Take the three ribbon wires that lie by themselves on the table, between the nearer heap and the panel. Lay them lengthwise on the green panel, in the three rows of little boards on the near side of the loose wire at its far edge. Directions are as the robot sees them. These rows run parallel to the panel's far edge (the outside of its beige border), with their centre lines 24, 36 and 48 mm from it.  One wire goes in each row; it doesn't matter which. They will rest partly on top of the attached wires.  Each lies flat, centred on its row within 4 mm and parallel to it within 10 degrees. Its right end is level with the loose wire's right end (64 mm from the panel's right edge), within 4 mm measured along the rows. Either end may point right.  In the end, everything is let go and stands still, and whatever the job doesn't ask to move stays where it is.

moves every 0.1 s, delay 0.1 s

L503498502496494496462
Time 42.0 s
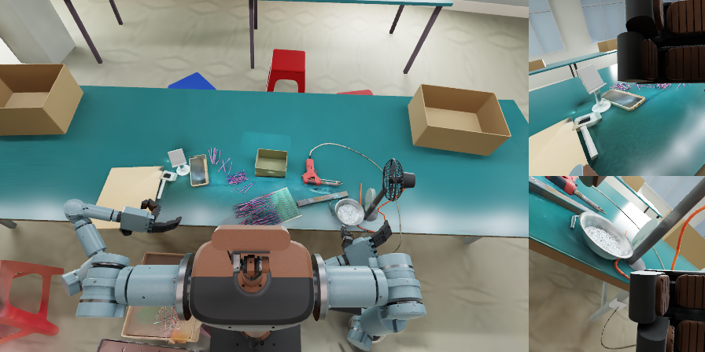C557 R601772360498562579400498500144e596768283 L390771380499538593600501501147e362756315

L507496503491488493462
L509495504491487492462
L509495503491488492467e501506486
L509495503491488492461e499505484
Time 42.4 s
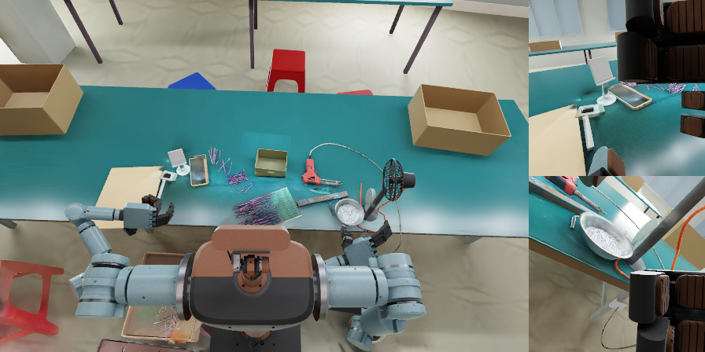C557 R601772360498561579400498500144e596768283 L393768383486551585597488522068e367760314

L509497502491487492467
L508496503491487492462
L509495504491487492467
L509495503491487492500
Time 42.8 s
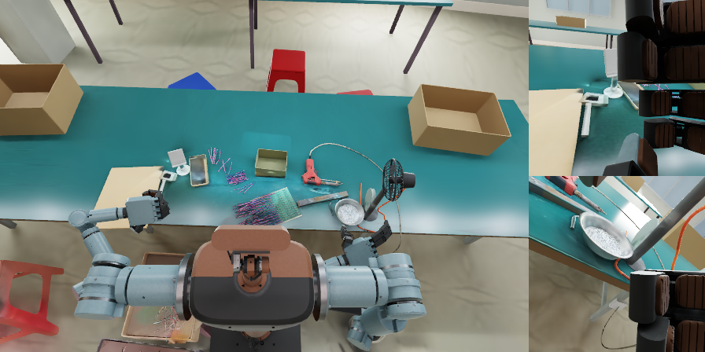C557 R601772360498561579400498500144e596768283 L396766384478565572588481544000e371763309

L509495503491488492500
L509495504491488492500
L509496504491487492500
L505498502496493497500
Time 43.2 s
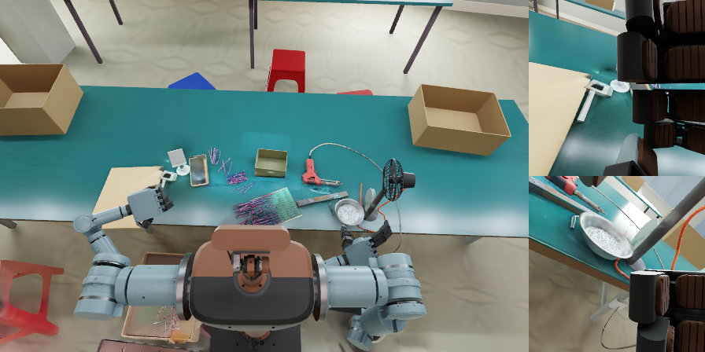C557 R601772360498561579400498500144e596768283 L400763386474578557574478564000e377766308

hold
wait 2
L501501499
L502500500499500499500e500500500
L505499504499500498500e501500502
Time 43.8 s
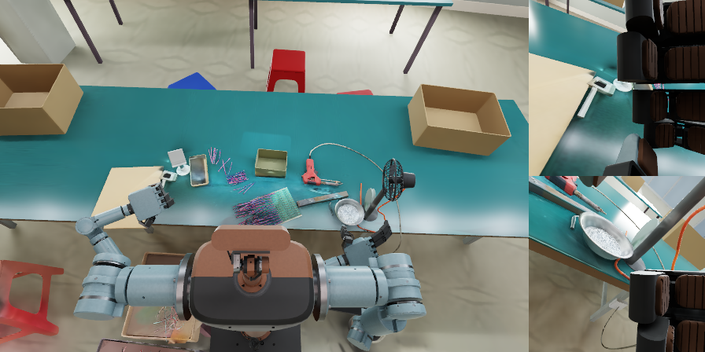C557 R601772360498561579400498500144e596768283 L400763386474579556573478565000e380767307

L508498508499499496500e503500504
L512497512498498494500e504500504
L517496516497498492500e504499506
L521495518495499490500e505499508
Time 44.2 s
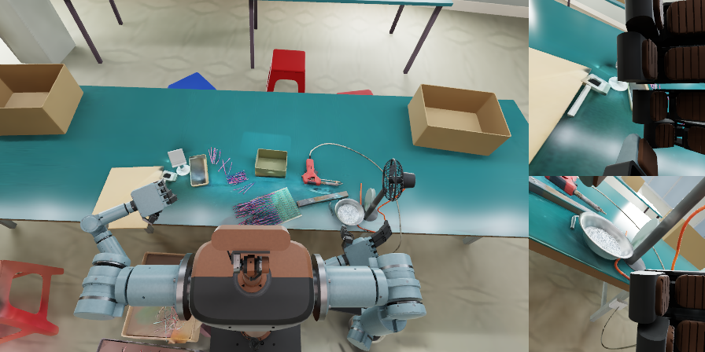C557 R601772360498561579400498500144e596768283 L405762391480583553569474568000e381767309

L524494521494498489500e506498510
L528494523494497488500e508498509
L532495523493498488500e509498510
L535496524491498488500e508497511
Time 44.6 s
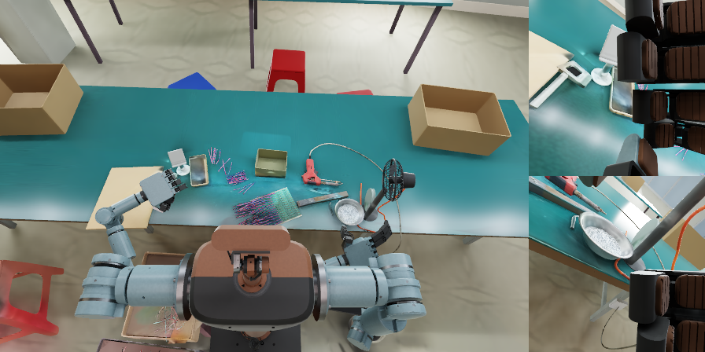C557 R601772360498561579400498500144e596768283 L417760401494590543561469573000e384766312

L537497525490497488500e508497511
L541499524489497488500e509496512
L545501522488498489500e509495512
L547504519487498490500e509495513
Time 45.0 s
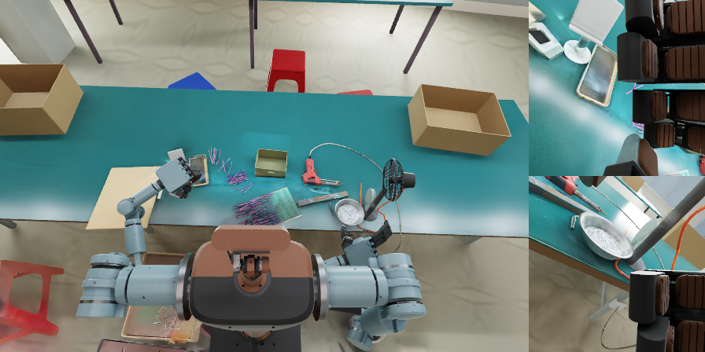C557 R601772360498561579400498500144e596768283 L435760412510596526551472581000e388764317

L548507517486498492500e509494512
L549510514486498494500e508494513
L547512511487497495500e507493512
L546515508487496497500e507493511
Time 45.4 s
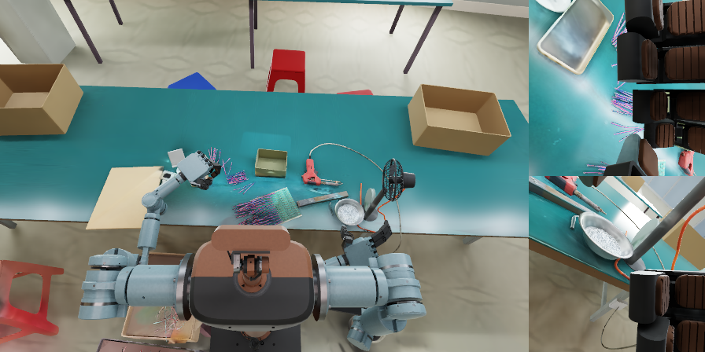C557 R601772360498561579400498500144e596768283 L453764418519598508546484588000e391762322

L545518504487496499500e506492512
L541520501489496501500e505492512
L536523499491495503500e505492512
L531524498492495504500e504491512
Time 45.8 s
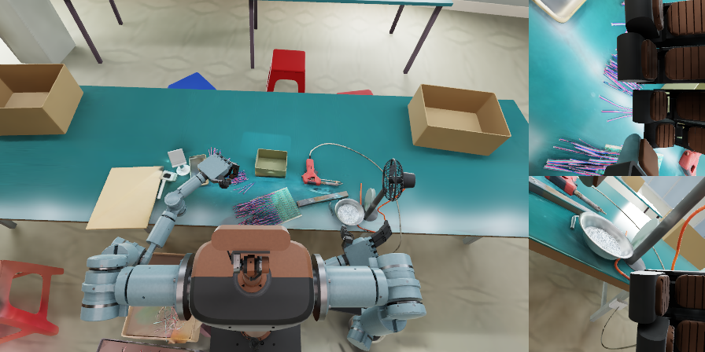C557 R601772360498561579400498500144e596768283 L471772420520597491538501592000e394759327

L525523499494494505500e504490513
L520523498496494507500e503490512
L514523498497494507500e503490512
L508520501500493507500e502491511
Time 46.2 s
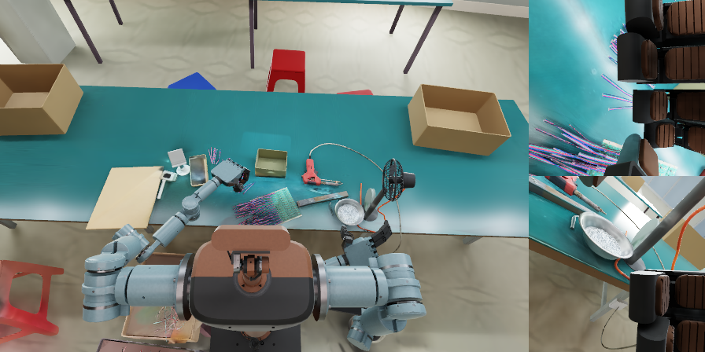C557 R601772360498561579400498500144e596768283 L481784420513598483527513595000e395754333

L504517502501493507500e500489512
L498514504504494509500e501490511
L497511503504495507500e501492509
L495508505505495506500e500492508
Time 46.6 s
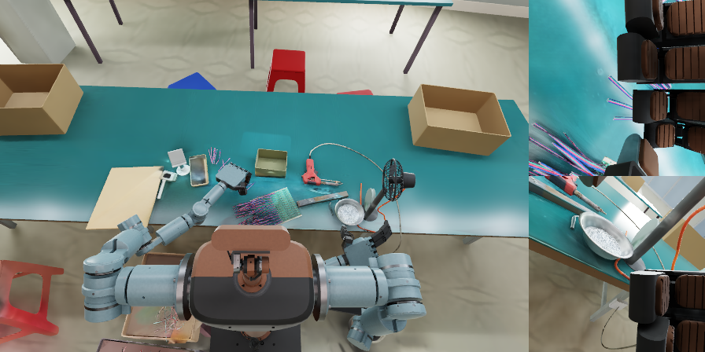C557 R601772360498561579400498500144e596768283 L481791421504599487515512598000e396751337

L493505506505495505500e500492508
L493503505505496505500e500493507
L493501506505497504500e500494506
L495500505504498503500e500495505
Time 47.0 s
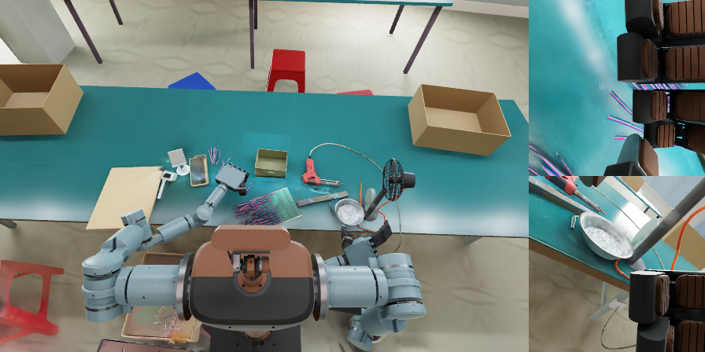C557 R601772360498561579400498500144e596768283 L478793424498600495508505600000e396748340

L496499504503498502500e500497503
L499499501e500498502
Le500499501
hold
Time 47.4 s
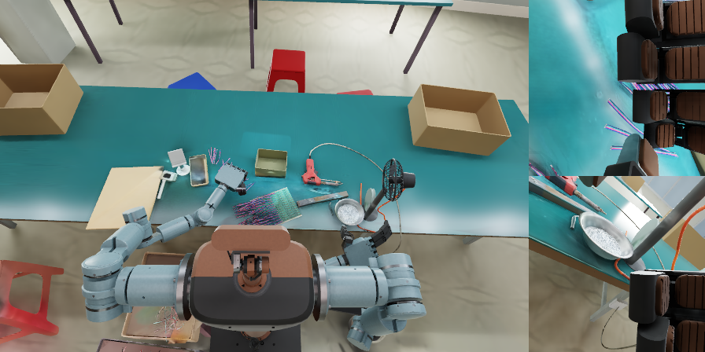C557 R601772360498561579400498500144e596768283 L477792425496600498506503600000e396747341

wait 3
L497503500
L494505499
L493506499
L494506500
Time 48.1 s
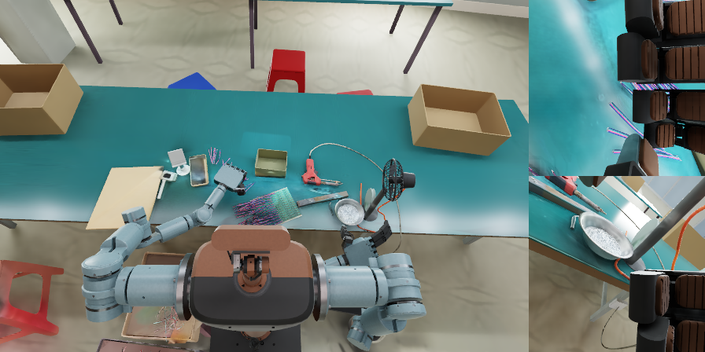C557 R601772360498561579400498500144e596768283 L476793425496600498506502600000e395747341

L495505499
L495505499
L495504500
L496504500
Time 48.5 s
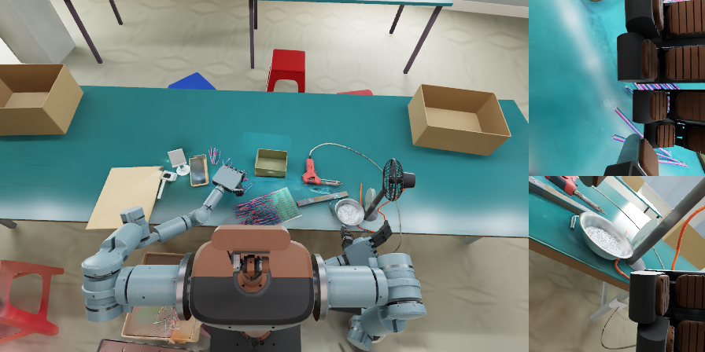C557 R601772360498561579400498500144e596768283 L474795425496600498506502600000e393747341

L496504499
L496503499
L497503500
L498502500
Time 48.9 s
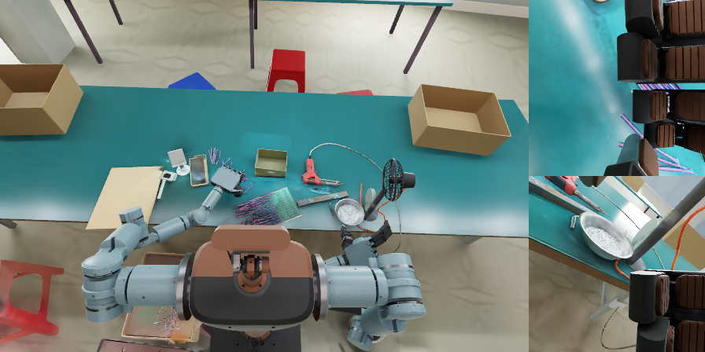C557 R601772360498561579400498500144e596768283 L472796424496600498506502600000e392747341

L498502500
L498502500
L498502500
L498502499
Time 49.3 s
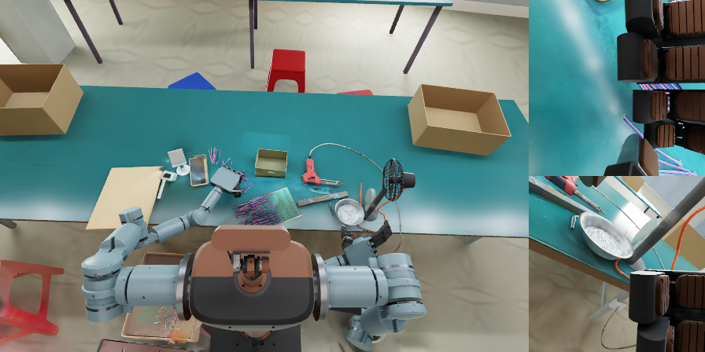C557 R601772360498561579400498500144e596768283 L471797424496600498506502600000e392747341

L498502499
L498502500
L498502500
L498501500
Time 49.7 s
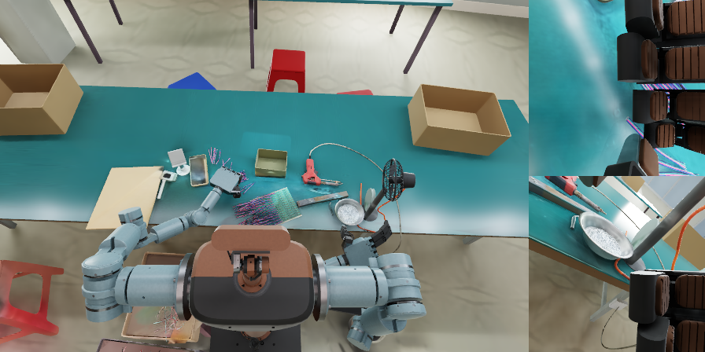C557 R601772360498561579400498500144e596768283 L471798424496600498506502600000e391747341

L498501500
L498502500
L498502499
L498502499
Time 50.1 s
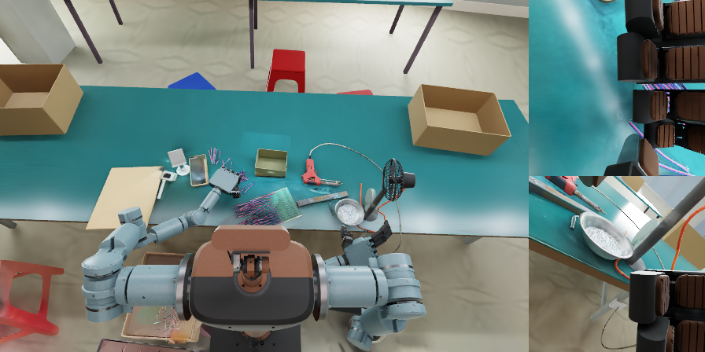C557 R601772360498561579400498500144e596768283 L470799424496600498506502600000e391747341

hold
hold
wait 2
L500501500
L500502500
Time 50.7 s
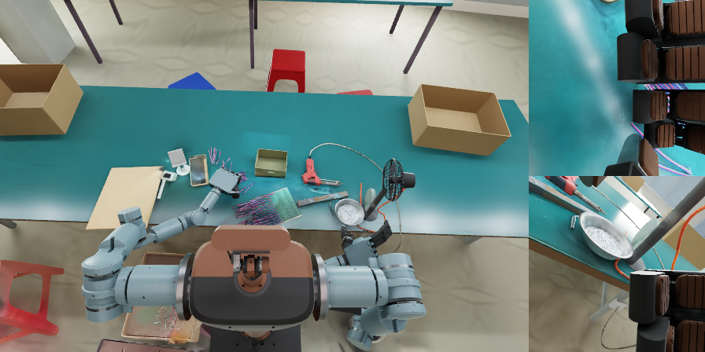C557 R601772360498561579400498500144e596768283 L469799424496600498506502600000e391747341

L500502500
L500502500
L500502500
L500503500
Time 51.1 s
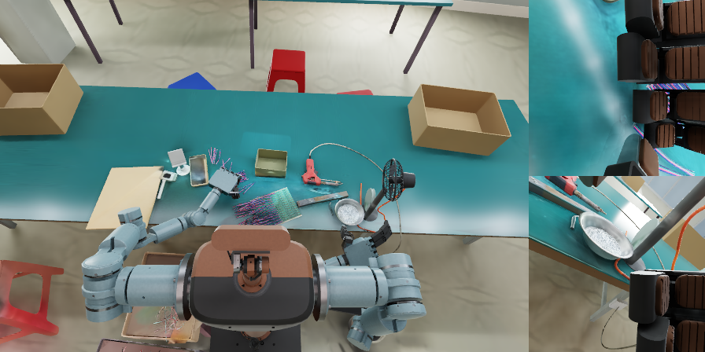C557 R601772360498561579400498500144e596768283 L469800424496600498506502600000e391747341

L500503500
L500502500
L500502500
L500503500
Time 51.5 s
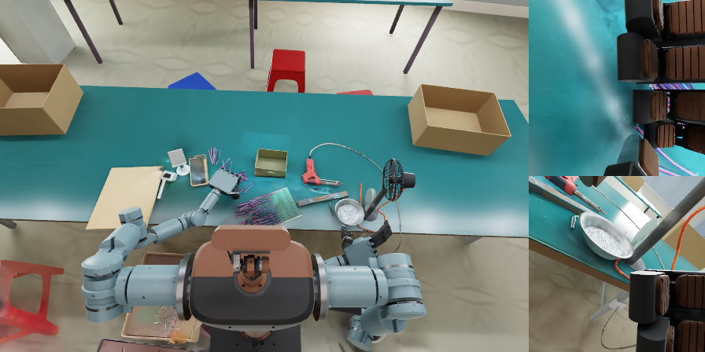C557 R601772360498561579400498500144e596768283 L469801424496600498506502600000e391747341

L500503500
L500502500
L501502500
L501502500
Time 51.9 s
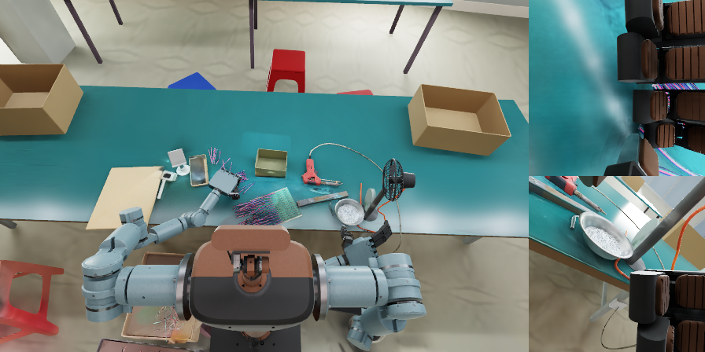C557 R601772360498561579400498500144e596768283 L469802424496600498506502600000e392747341

L500502500
L500503500
L500503500
L500502500
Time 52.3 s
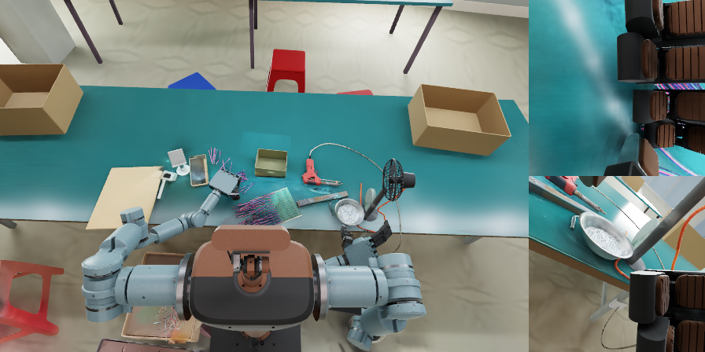C557 R601772360498561579400498500144e596768283 L469803424496600498506502600000e392747341

L500500500
hold
hold
hold
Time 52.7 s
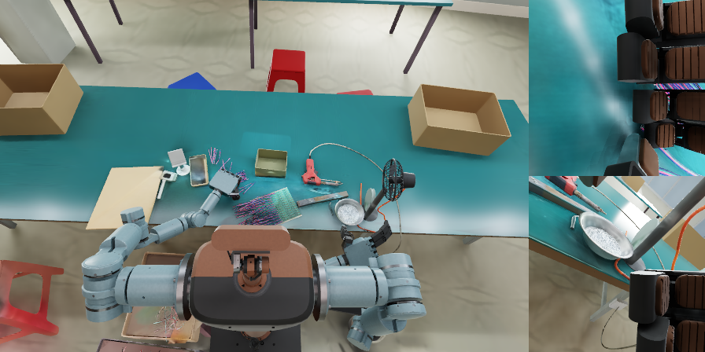C557 R601772360498561579400498500144e596768283 L469803424496600498506502600000e392747341

R496500505499498502500 L500501500
R493500510498496503500 L500502500
R493500509499497503500 L500502500
R493500509499497503500e489499491 L500502500
R493500511498496503500e489499489 L500503500
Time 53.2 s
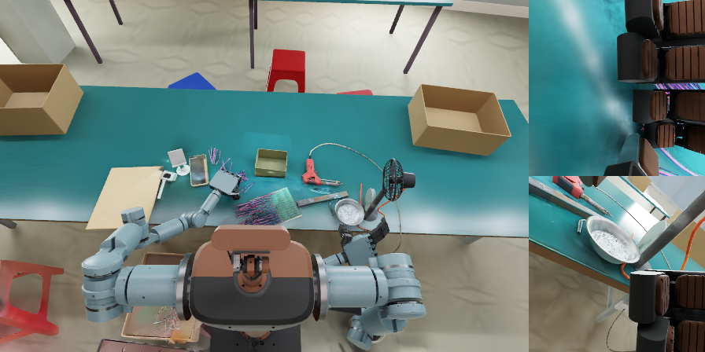C557 R599772364492563577400494495144e595768283 L470803424497600498506502600000e393747341

R494502508497497504500 L499503500
R493500509498497503500 L499502500
R493499510498496503500
R493500509499496503500
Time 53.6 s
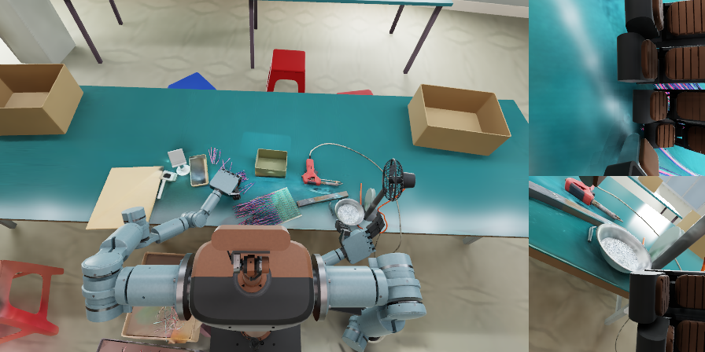C557 R595772368484566574401488490144e592767282 L470803425497600499506501600000e393747341

R493500509499497503500e495500499 L494501498
R492500511498497504500e495500500 L489501497
R493500509498497504500 L488502497
R493499509498496503500 L488502497
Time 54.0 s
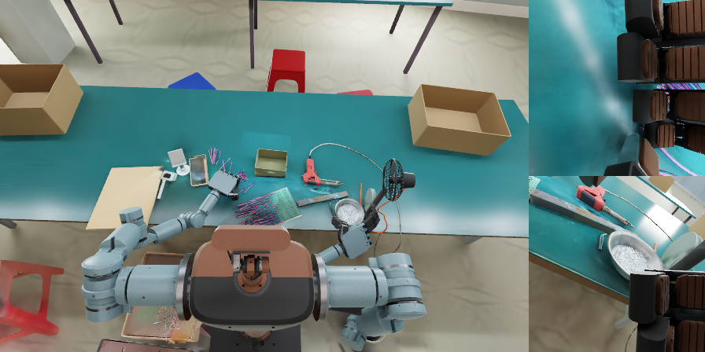C557 R592772372478566571403483485144e591767282 L468803424498600499506501600000e390747341

R493499510498496503500 L487501497500501501500
R494500509499497503500 L488501498
R493500510499497503500 L488502498
R492500511498496503500 L488502496
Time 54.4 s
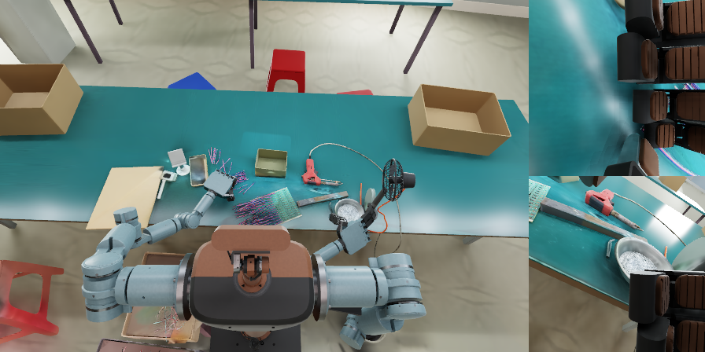C557 R590773376471567568404478481144e591768284 L463803423497600499507501600000e385746340

R493499509498496503500 L489501496
R494499509498497503500 L489502496
R493500511499497504500 L489502495500499500500
R493500510499496503500 L490502496
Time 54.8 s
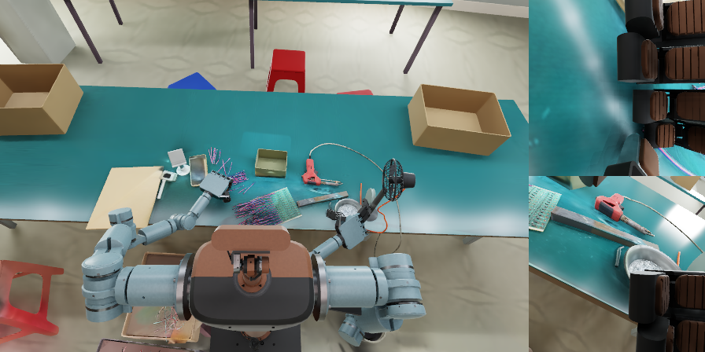C557 R586773380464568564407473476144e591768286 L459803421497600499507501600000e381746339

R493500509498496503500 L490502495500499501500
R493500510498497504500 L489501494500498501500
R493499509499497503500 L491502494
R493499510499496503500 L492502494499498500500
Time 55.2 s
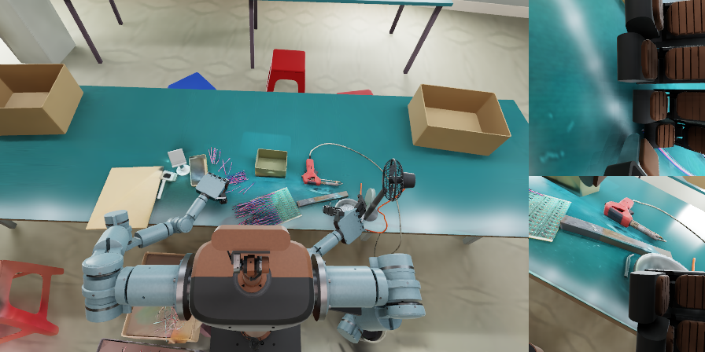C557 R583773385457567560410468471144e590768288 L455803419497600499505501600000e378746337

R493500511498496503500 L491501492500497501500
R494499509498497503500 L493501492500497500500
R493499509498497503500 L493502492499497500500
R492500511498496504500 L493502491500496500500
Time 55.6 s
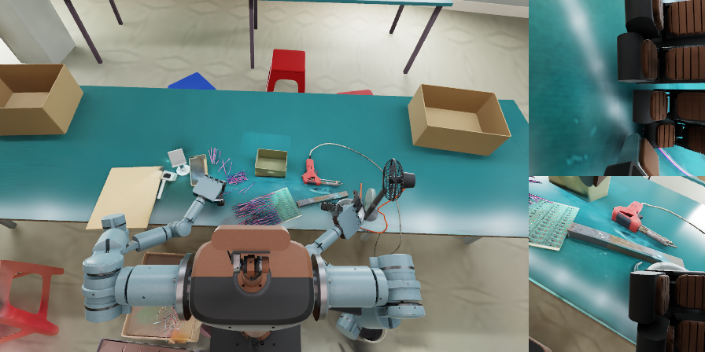C557 R579773389450567555413462467144e590768291 L451803416497600499500501600000e375748334

R493500510499497503500 L494502492500496500500
R494499509499497503500 L494502491499497501500
R492499510498496504500 L494502490499496500500
R493499510498497503500 L495502491500496500500
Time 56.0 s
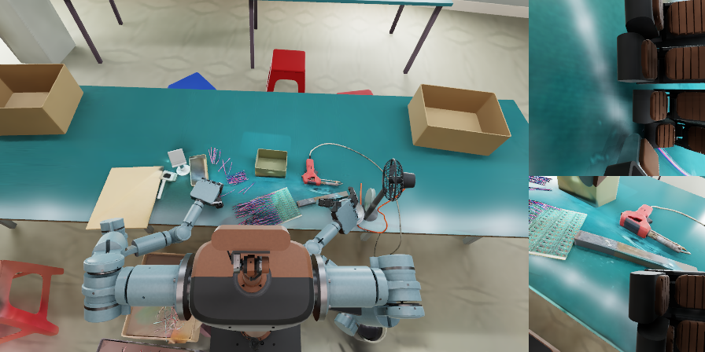C557 R576773393444566550417457464144e589768293 L449803413497600499494501600000e374750331

R493499510499497503500 L495502490500496500500
R493500511499496503500 L494502488499495500500
R494500509498496503500 L495502489499495500500
R493499509498497503500 L496502490500495500500
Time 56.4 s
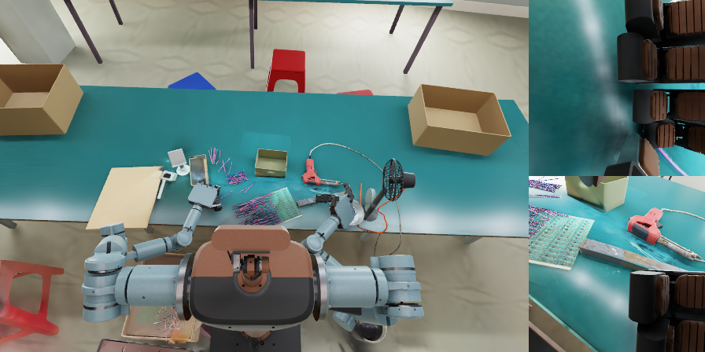C557 R573773398438564545421452461144e588768296 L446803409498600499487501599000e374752327

R492499511498496503500 L496502488500495501500
R493499510499496503500 L497502489499495500500
R494499509499497503500 L497502489499495500500
R493500510498497504500 L496502487499494500500
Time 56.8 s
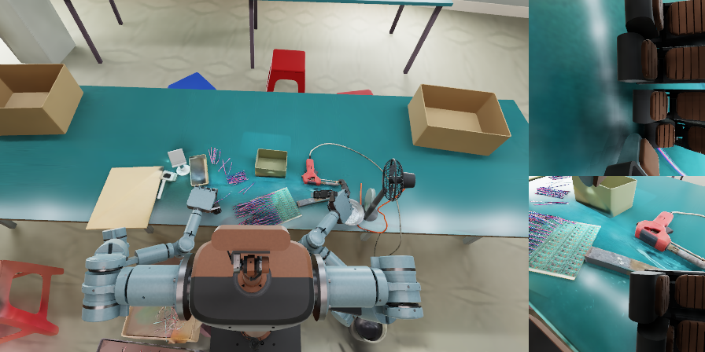C557 R570773402433563540426448458144e588768299 L445803405498600498479501598000e376755324

R493500510498497504500 L497502488499494500500
R493499510498496503500 L497502488500495500500
R493499511499496503500 L497502487500494500500
R494499510499497503500 L497502487499494501500
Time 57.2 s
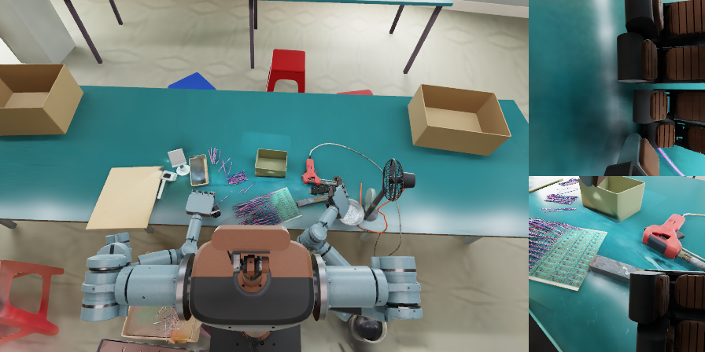C557 R567773406427560534432442455144e587767303 L443803400498600498470501595000e378758320

R494500508498497503500 L498502488499495500500
R500500500500500500500 L500500500500500500500
R500500500500500500500 L500500500500500500500
R498501502 L502504504
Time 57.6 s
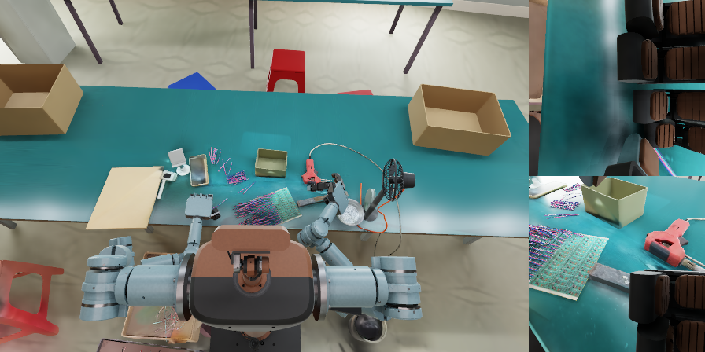C557 R566772409425558532434440454144e587767305 L442803397498600498464501593000e380759318

L501500504
L500498501
hold
hold
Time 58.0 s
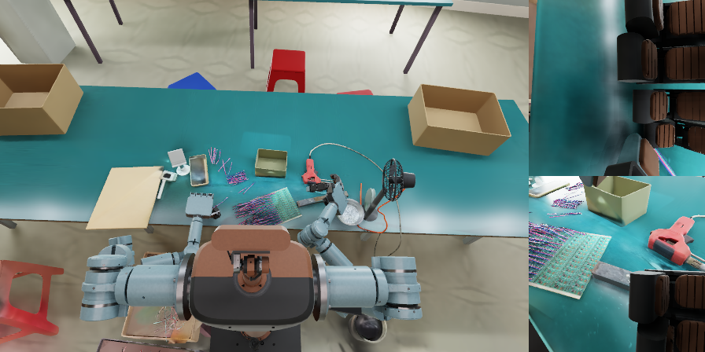C557 R565773409424558530435439454144e587767305 L442803398497600498465501594000e380759318

hold
L500502500
L500503500
L497502495500496500500
L495501490500493500500
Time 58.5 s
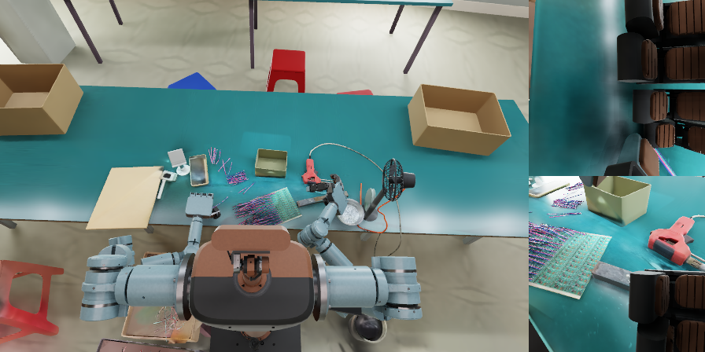C557 R565773409424558530435439454144e587767305 L442803398498600498464501593000e380760318

L497501492500496500500
L498501493499496500500
L496501492499495500500
L497501492500495500500
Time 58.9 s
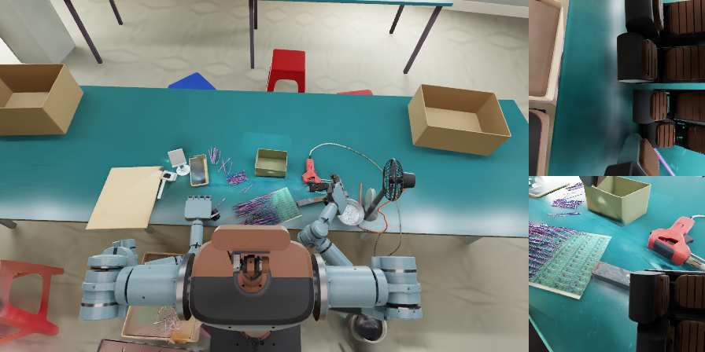C557 R565773409424558530435439454144e587767305 L440803395498600498456501590000e383761315

L497501492500495500500
L497501492500496500500
L497501493500496501500
L498501494499496500500
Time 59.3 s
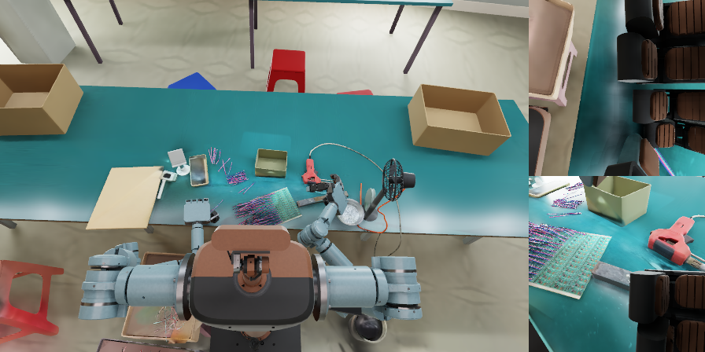C557 R565773409424558530435439454144e587767305 L439803392498600498450501586000e385763313

L498501495499497500500
L498501495500497500500
L498501495
L498501496500498500500
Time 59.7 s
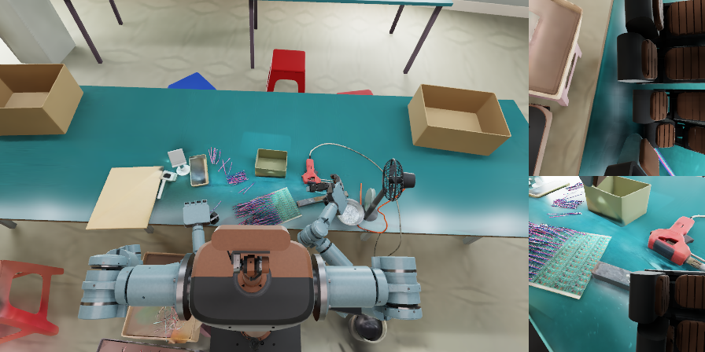C557 R565773409424558530435439454144e587767305 L438803390499600498446501584000e388764311

L498501496500497501500
L498501496
L499501497499499500500
L498501497499498500500
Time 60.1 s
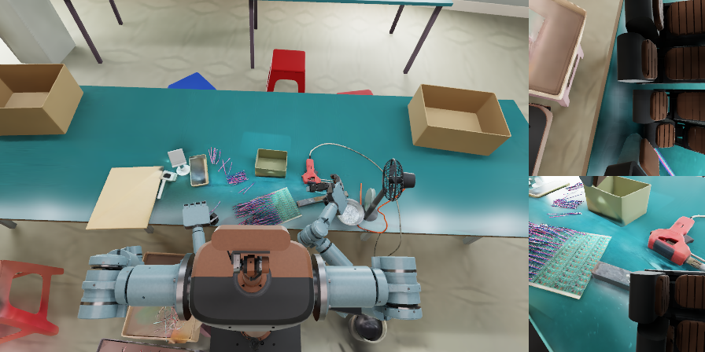C557 R565773409424558530435439454144e587767305 L437803388499600498443501582000e389764310

L498501497
L499501498500499500500
L499501497500498501500
L498501497
